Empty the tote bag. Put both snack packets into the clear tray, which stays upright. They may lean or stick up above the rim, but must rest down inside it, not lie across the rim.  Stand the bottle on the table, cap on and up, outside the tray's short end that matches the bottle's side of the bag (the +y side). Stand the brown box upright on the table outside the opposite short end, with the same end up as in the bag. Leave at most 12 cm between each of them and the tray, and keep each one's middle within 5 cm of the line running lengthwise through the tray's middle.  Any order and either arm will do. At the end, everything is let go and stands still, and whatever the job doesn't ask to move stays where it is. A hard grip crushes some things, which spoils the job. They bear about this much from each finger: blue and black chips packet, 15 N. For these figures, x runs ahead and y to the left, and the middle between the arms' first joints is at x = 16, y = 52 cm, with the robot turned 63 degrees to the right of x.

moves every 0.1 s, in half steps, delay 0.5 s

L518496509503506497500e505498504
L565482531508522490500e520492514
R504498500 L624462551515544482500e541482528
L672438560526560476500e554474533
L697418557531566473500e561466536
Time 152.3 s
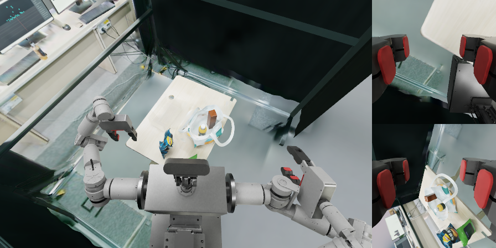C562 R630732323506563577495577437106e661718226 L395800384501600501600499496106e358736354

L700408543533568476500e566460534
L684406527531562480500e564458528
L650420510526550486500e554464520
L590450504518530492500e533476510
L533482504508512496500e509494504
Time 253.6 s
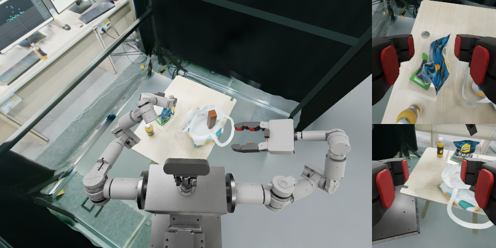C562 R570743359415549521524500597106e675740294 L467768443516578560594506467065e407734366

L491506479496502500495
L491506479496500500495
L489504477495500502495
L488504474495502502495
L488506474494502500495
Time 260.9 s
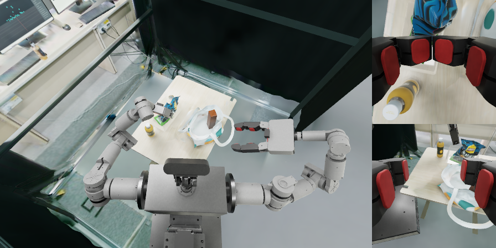C562 R570743359415549521524500597106e675740294 L463793429518591538591499459002e400741365

L504498506e511510498
L505496508
L502498505
L500498504
L503498503501500498500
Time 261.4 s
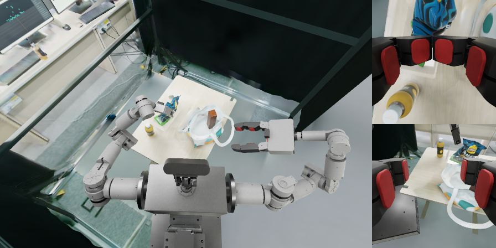C562 R570743359415549521524500597106e675740294 L465792432518590539591500459002e401740365

L503498503
L500500504
L500500504
L503498503
L503498503
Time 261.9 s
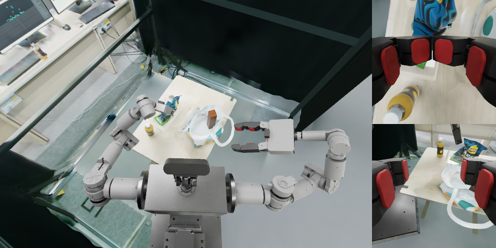C562 R570743359415549521524500597106e675740294 L465792433518590539591500459002e402740365

L502498505503500499500
L502498505
L500500504
L503500503
hold
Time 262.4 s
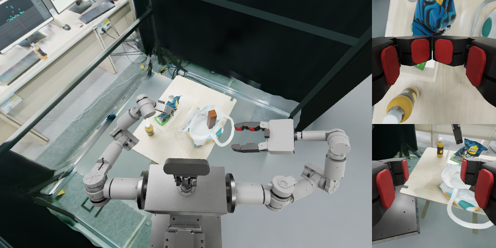C562 R570743359415549521524500597106e675740294 L465792434519590539591499459002e402740365

hold
hold
hold
hold
L498490495502500501540
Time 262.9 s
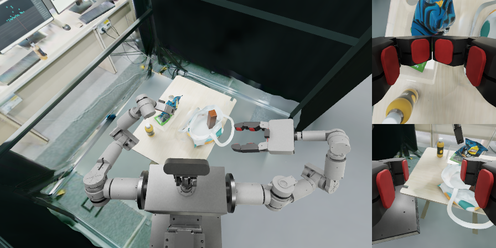C562 R570743359415549521524500597106e675740294 L466791435519589540591499459002e402740365

L494480487503502499540
L493480485503502499540
L497480484503502499540
L502478484503504499540
L504478484503504499526
L503478486504504500510
L503478486504504500500
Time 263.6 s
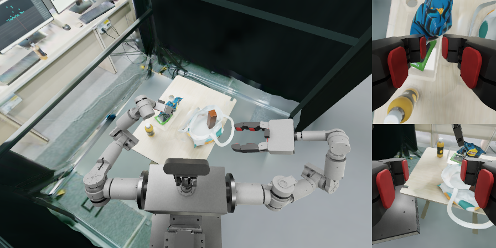C562 R570743359415549521524500597106e675740294 L466789433520589542591499458054e402740365

L502484488
L506484489501504498500e511502498
L511480489503506497500e511502498
L512478490505506498500
L514478490503504499500
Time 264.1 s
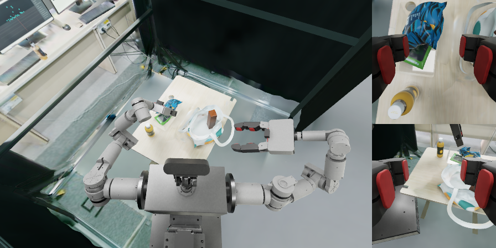C562 R570743359415549521524500597106e675740294 L467782429523587544589500454106e402740365

L514478490503504499500
L513478488503506497500
L507486492
L509488493503504499500
L512480490503506499500
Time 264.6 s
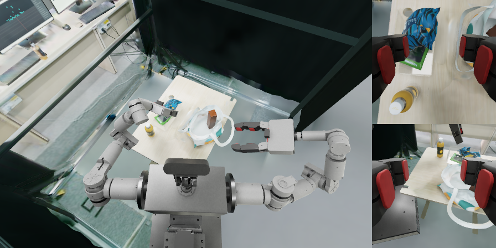C562 R570743359415549521524500597106e675740294 L468778427525585545587500451106e403739365

L512478490503506499500
L514476490504504500500
L513480488503504499500
L509486493
L503496497
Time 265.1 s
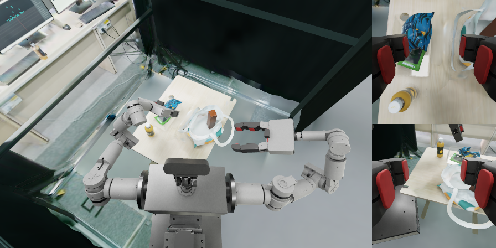C562 R570743359415549521524500597106e675740294 L472772424529584546585500447106e404738366

Le489498500
Le489500500
hold
hold
hold
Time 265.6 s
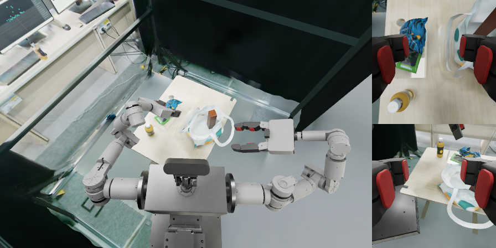C562 R570743359415549521524500597106e675740294 L475768422532582547583500444106e405735366

L508504501503502499500e496506499
L530510505503508497500e497518497
L559518509505514493500e502528494
L583524512506518489500e504540491
L602530513509522488500e505548487
L617530512512526485500e506556483
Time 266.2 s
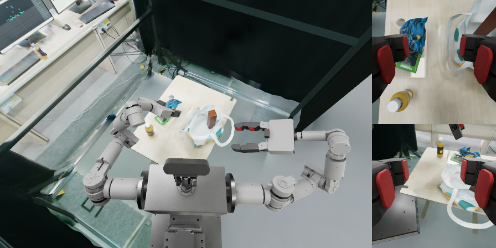C562 R570743359415549521524500597106e675740294 L475767422532582547583500444106e405736366

L623528508515528484500e506562479
L625524502517528483500e507562475
L622518499519528484500e509560471
L614514494521526484500e509556471
L604510486521522484500e505554470
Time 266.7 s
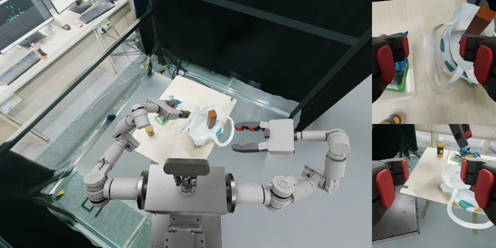C562 R570743359415549521524500597106e675740294 L495773425546576546573498432106e405744364

L589502484518520486500e507546471
L570504484515516489500e507538475
L551502483512512492500e503528480
L529498492508506495500e502514490
L510500495e501506496
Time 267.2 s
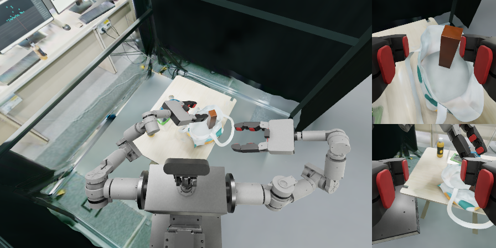C562 R570743359415549521524500597106e675740294 L529778424569558544552503414106e407761356

hold
hold
hold
hold
L506512500500500500495
